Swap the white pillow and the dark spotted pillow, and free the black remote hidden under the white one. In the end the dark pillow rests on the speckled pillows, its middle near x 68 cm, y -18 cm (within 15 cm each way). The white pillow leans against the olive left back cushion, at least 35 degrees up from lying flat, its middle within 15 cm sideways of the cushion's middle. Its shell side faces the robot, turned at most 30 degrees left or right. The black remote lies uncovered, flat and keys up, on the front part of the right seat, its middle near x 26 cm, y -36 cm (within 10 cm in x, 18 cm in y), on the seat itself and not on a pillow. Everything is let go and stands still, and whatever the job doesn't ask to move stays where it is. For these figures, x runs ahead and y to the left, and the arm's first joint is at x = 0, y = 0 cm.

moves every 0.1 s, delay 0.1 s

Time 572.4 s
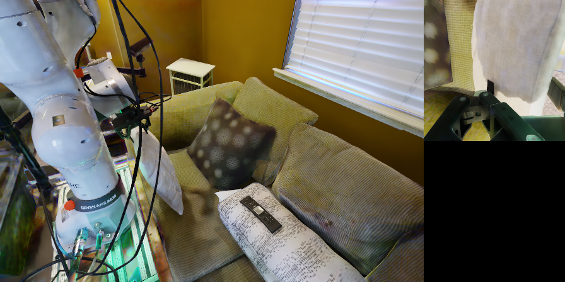C536 R424633429513597519417521448063e417478357

R497500501501501501526
R497500500501501501526
R500502497499500500518
R504503494498499499509
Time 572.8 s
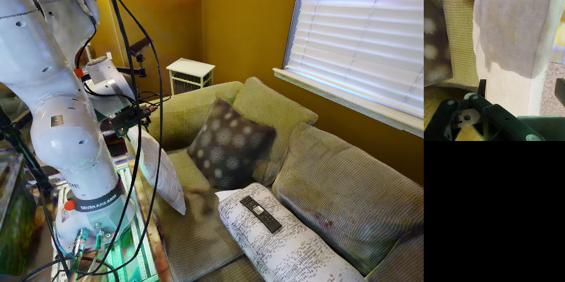C536 R422632430511597521416521450084e417478357

R505503494
R505503494
R505502494
R505502495
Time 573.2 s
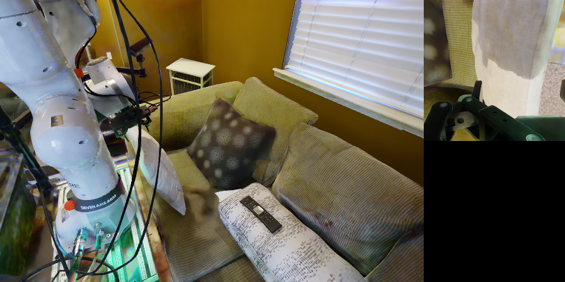C536 R422632430511597521416521450089e417478357

R503501496
R501501498
hold
hold
